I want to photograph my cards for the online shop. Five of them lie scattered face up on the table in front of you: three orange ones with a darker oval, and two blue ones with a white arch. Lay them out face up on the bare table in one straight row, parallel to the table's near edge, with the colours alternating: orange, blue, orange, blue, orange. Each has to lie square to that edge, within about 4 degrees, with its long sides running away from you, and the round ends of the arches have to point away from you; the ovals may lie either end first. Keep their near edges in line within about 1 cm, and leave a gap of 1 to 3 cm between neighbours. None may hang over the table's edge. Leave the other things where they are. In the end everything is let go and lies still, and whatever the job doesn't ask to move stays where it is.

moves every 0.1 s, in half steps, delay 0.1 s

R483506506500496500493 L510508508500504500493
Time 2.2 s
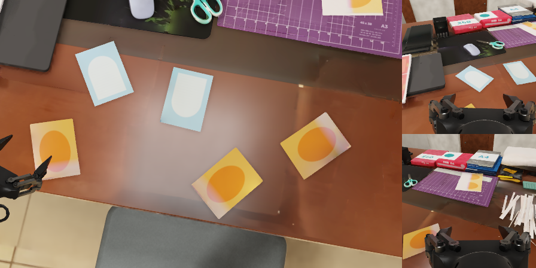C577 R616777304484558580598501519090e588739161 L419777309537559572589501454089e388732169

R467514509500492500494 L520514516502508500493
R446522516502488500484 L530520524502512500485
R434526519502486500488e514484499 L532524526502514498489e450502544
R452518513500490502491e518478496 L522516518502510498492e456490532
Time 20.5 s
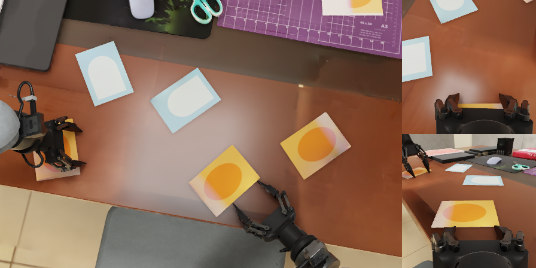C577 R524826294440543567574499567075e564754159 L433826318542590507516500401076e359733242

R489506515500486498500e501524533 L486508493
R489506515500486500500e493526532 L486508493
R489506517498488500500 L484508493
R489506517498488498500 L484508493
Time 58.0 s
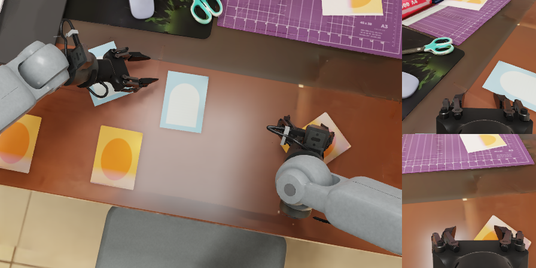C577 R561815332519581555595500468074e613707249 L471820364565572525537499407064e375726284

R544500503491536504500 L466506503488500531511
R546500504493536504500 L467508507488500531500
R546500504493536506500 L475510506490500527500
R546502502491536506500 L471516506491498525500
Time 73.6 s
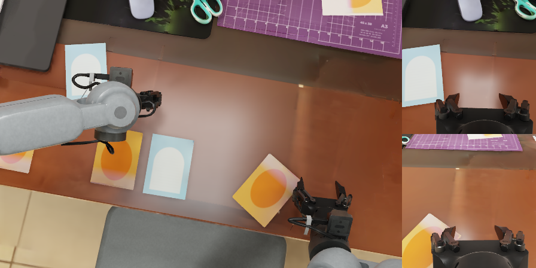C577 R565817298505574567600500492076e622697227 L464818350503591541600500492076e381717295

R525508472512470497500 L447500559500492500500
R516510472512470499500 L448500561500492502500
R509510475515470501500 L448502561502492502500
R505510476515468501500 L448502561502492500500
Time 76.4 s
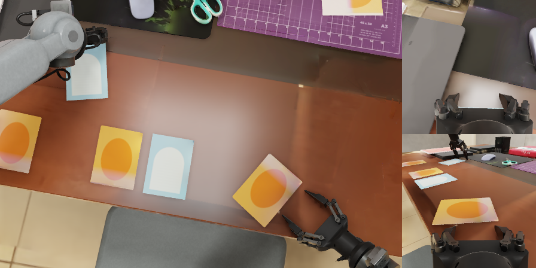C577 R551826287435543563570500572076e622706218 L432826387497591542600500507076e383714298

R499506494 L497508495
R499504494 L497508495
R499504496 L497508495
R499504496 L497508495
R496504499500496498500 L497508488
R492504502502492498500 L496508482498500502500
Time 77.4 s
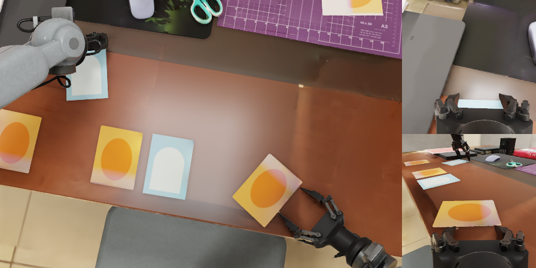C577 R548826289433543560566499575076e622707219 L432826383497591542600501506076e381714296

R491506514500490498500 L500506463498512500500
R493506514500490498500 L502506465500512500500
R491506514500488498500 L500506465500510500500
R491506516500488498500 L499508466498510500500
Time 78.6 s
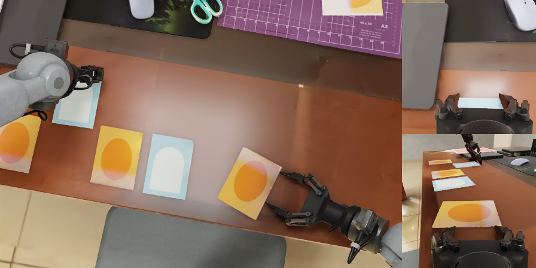C577 R539826296420543542546499589076e620712224 L432826365506590543599501484076e370708288

R486506511500492498500e494516501 L493508459
R486506511500490498500e494518499 L494508462
R486506509500492498500 L491508461
R484506510500492498500 L491508461
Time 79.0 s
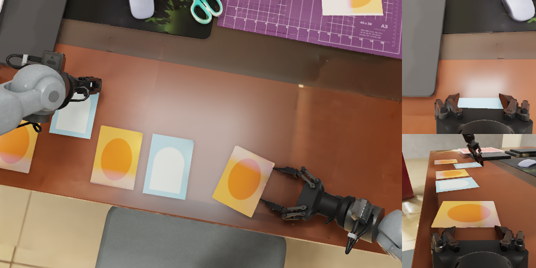C577 R536826298418543537541499591076e619714225 L431826360508590543598500482076e367707285

R484506510498490498500 L489508461
R484506510498488500500 L491508461
R484506510500488500500 L489508461
R484506512502488498500e492518510 L491508461
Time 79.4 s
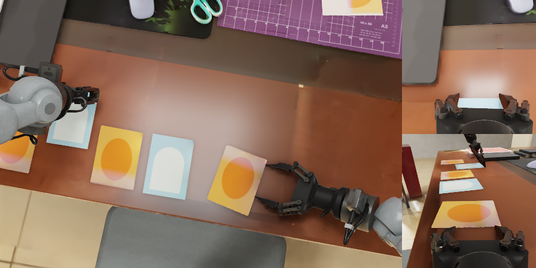C577 R533826300415543531534500594076e618716229 L430826354508590543598500482076e365707282

R484506510500488498500e491518506 L489508461
R486506509500490498500 L489508461
R483506508500490498500 L489508461
R483506506500490498500 L491508459
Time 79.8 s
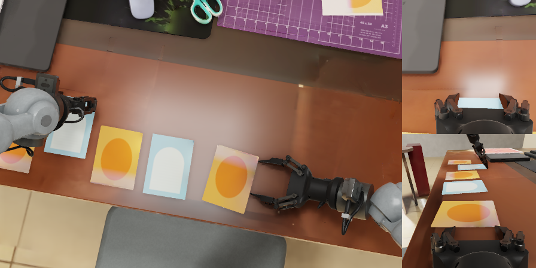C577 R529826301413543524526499597076e616719231 L429826348508590543598500482076e362706279

R481506506500490500500 L491508459
R483506506500490500500 L491508459496498501500
R481506506500492498500 L489508457
R479506507e494516499 L490508455
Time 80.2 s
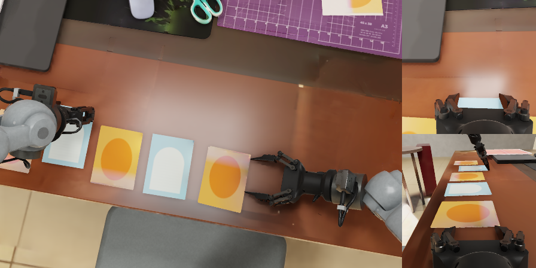C577 R526826303412543518519499598076e615721235 L428826342507590542598500482076e360705276

R486506503e496516491 L491508467
R489506496 L494508473
R490506494 L492508473
R492506493 L493508477
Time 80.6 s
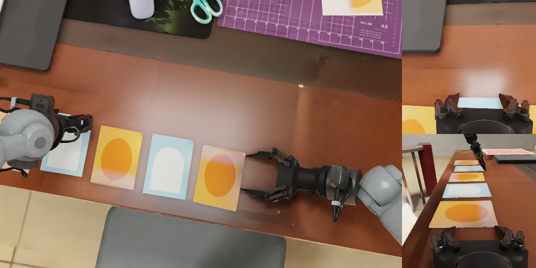C577 R523826304412544517519499598076e614723234 L427826338507590542598500483076e359704274

R494506493 L495508485
R501502494 L494502491
R505496493 L495498495
R507484492 L496484501
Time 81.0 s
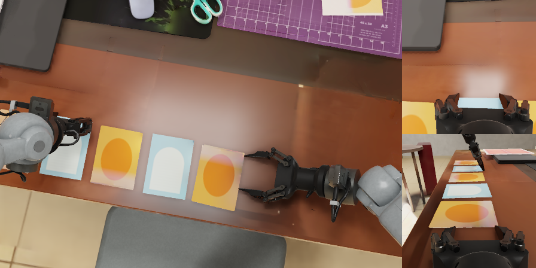C577 R523826304412544517519499598076e614723234 L427826336507591542598500482076e358704273

R509470496 L499472506
R506474501 L500476510
R505486503e503500487 L502488510
R501494504e500506490 L499496506
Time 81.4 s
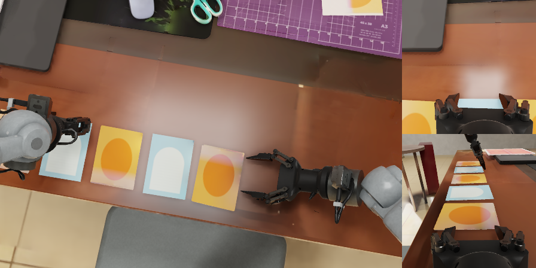C577 R524823303412544516518500598076e615721233 L426823336507591540598501482076e357703273

R500496502 L501496506
L499496506
R500496502 L499496506
R500496502 L501496506
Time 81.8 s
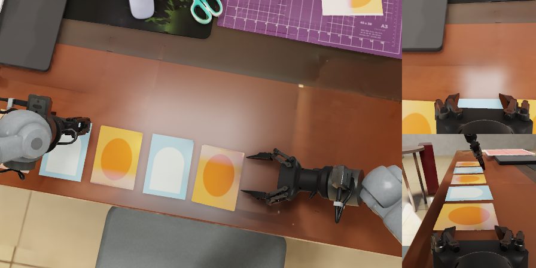C577 R524823303412544517518499598076e615721232 L426823336507591541598501482076e357703273

L501496504
L501498504
hold
hold
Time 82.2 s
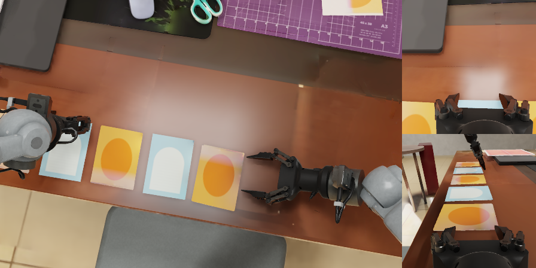C577 R524822303412544517518499598076e616720231 L426823337507591541598501483076e357702272

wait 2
R510490498 L484492503
R520478496 L468482505
R534464497 L449472509
R542454497 L443466511
R531470499 L463476508
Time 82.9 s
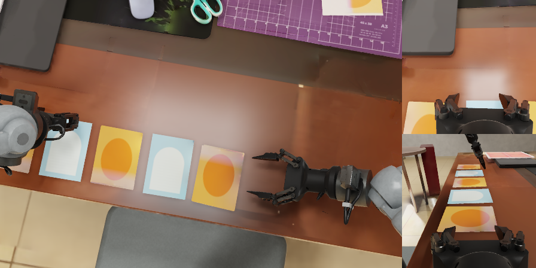C577 R529816301412544516518499598076e618717228 L417818338507591541598501482076e354699267

R533470499 L463476508
R536462494 L453472508
R545456498 L438466514
R541460499 L439466513
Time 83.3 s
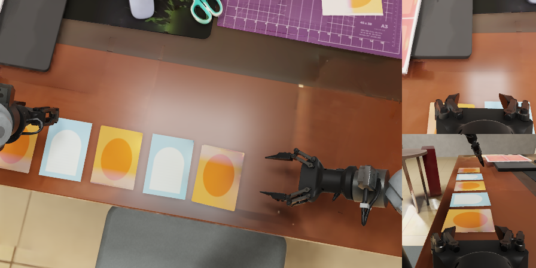C577 R534810300412544516518499598076e620713224 L410813340507591541598501482076e351695260

R536462498 L437464512
R534464497 L438466514
R526472498 L447472512
R518482500 L459478509
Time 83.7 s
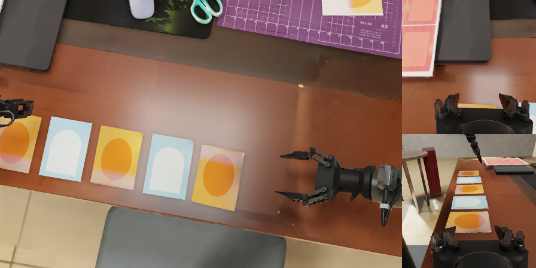C577 R541803299412544516518499598076e622708220 L397806342507591541598501482076e348692252

R513488501 L467482507
R508490500 L473484506
R508492500 L479488505
R504494501 L482492502
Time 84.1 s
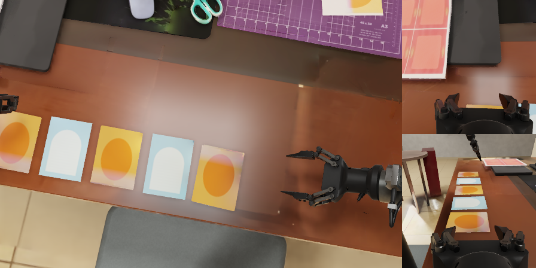C577 R543801299412544517518499598076e622706218 L392803343507591541598501483076e347690248

R502498502 L486492501
Re498508492 L488494501
Re498510492 L490494502
L490494502
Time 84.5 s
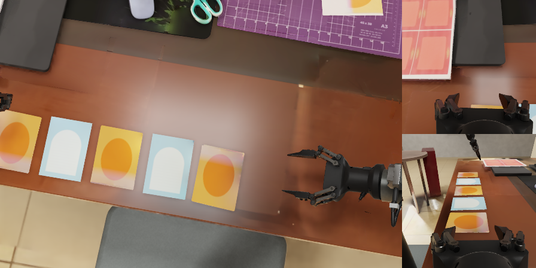C577 R543800300412544517518499598076e622706218 L389802344507591541598501483076e347690247

L488494503
L490496500
L494498499
hold
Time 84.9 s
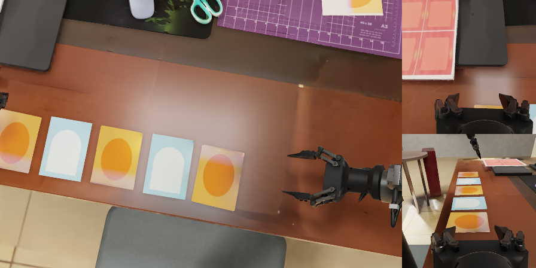C577 R543800299412544517518499598076e622707217 L387801344507591541598501483076e347690246

hold
hold
hold
hold
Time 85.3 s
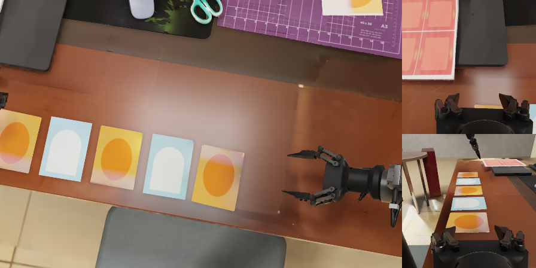C577 R543800299412544517518499598076e622707217 L387801344507591541598501483076e346690246

hold
hold
hold
hold
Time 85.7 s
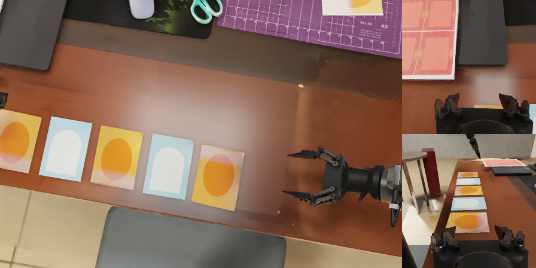C577 R543800299412544517518499598076e622707217 L387801344507591541598501483076e346690246

hold
hold
hold
hold
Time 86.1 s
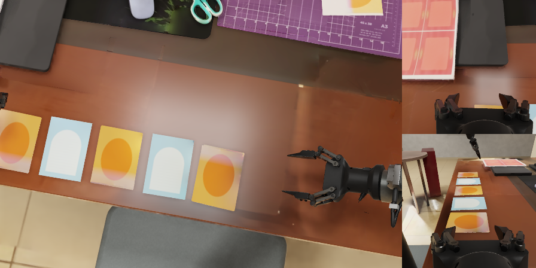C577 R543800299412544517518499598076e622707217 L387801344507591541598501483076e346690246

done
